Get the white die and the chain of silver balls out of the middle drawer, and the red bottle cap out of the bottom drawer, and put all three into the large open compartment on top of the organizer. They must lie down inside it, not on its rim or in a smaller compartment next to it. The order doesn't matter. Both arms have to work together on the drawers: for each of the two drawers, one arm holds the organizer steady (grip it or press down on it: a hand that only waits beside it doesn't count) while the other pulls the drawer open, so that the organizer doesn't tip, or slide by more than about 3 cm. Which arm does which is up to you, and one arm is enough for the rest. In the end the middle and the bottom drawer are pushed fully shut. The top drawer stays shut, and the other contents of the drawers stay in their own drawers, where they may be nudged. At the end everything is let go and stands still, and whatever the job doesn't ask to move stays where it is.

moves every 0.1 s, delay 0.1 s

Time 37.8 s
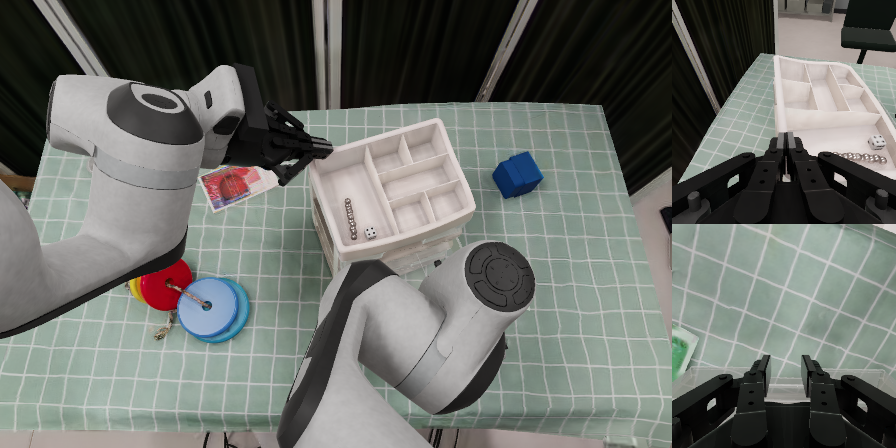C568 R537692289496599512406500467028e508558198 L499649339580556521525500403002e432547232

R493504521517500506500 L499507498
R493504519516500506500 L499507498
R493503521515499506500 L499507498
R492502521516499506500 L499507498
R492502520518500506500 L499507498
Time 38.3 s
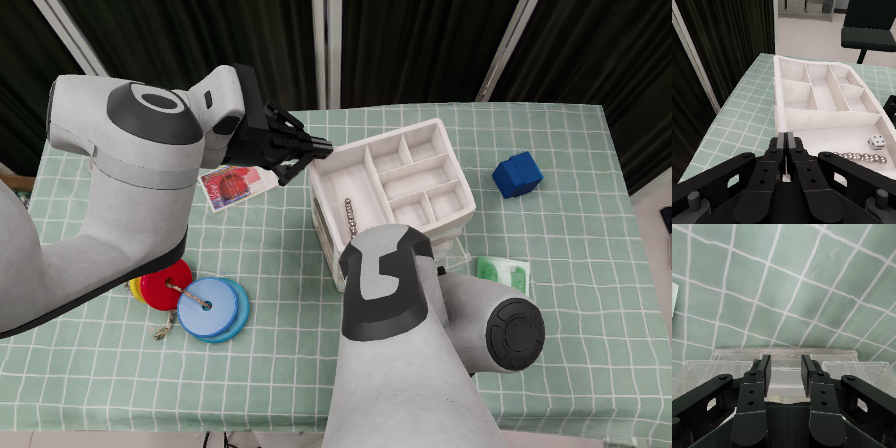C568 R534693300485591540406499467028e516553210 L499649339580556521525500403002e432547232

R492502519513500503500 L499507498
R492502518506499502500 L499507498
R494500518 L499507498
R496500517 L499507498
R497502507 L499507498
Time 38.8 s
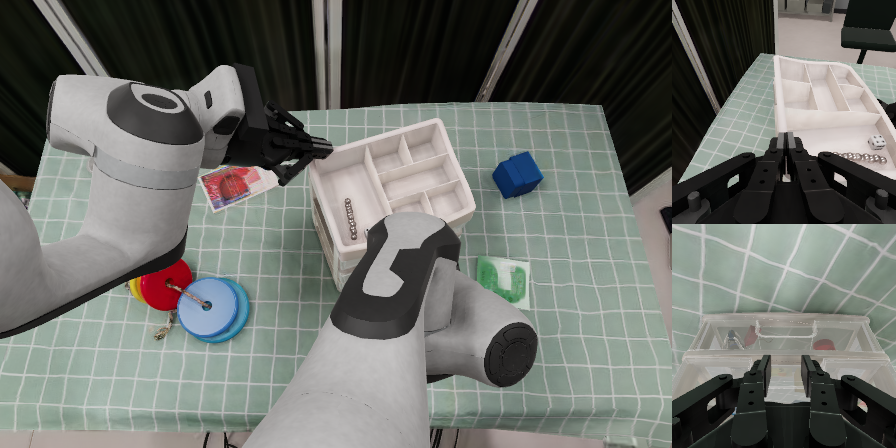C568 R530694311481582553406500466028e503561210 L499649339580556521525500403002e432547232

R497501501 L499507498
R498500500 L500507498
L500507498
L500507498
L500507498
L500507498
L500507498
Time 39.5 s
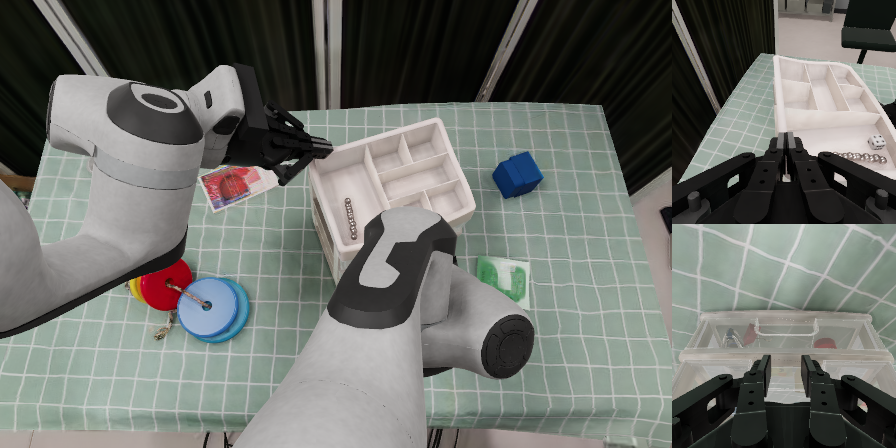C568 R530694311481583553406500466028e503562211 L499649339580556521525500403002e432547232

R502500491 L500507498
R505501482 L500507498
R508510475 L500507498
R508518476 L500507498
R506528490 L500507498
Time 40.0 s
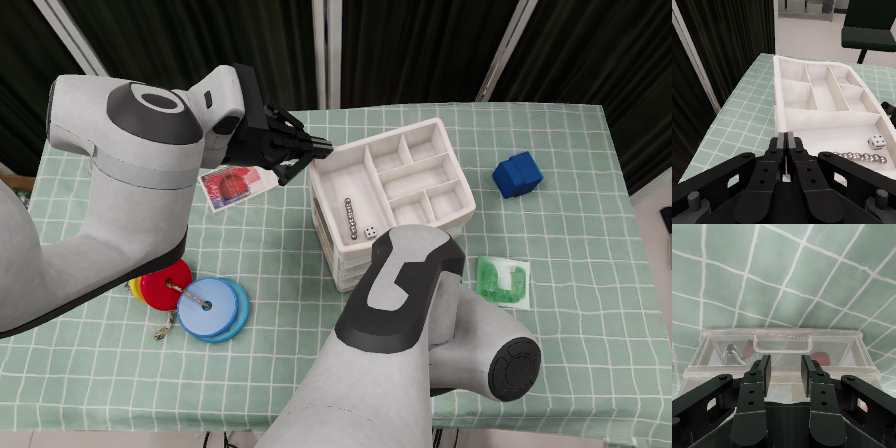C568 R532698303480583552406499466028e501563209 L499649339580556521525500403002e432547232

R503531499 L500507498
R501527504 L500507498
R499515509 L500507498
R497508511 L500507498
R497506513 L500507498
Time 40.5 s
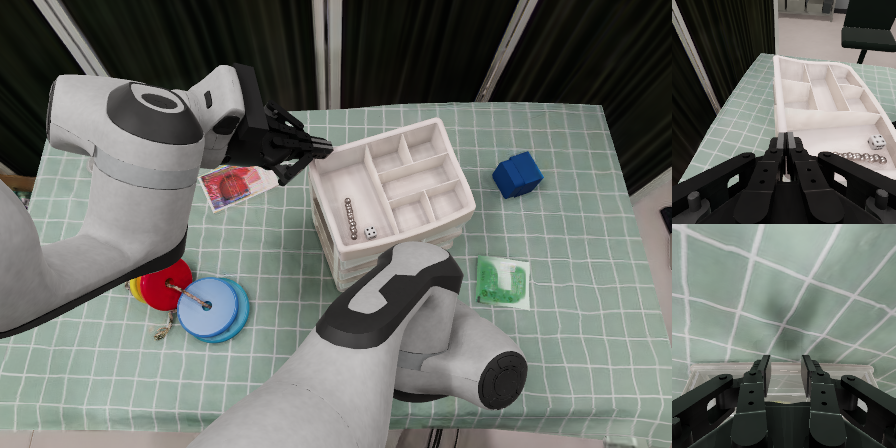C568 R531708304480583553406499466028e492572214 L499649339580556521525500403002e432547232

R500506509 L500507498
R500504507 L500507498
R500502507 L500507498
R500501507 L500507498
R499501507 L500507498
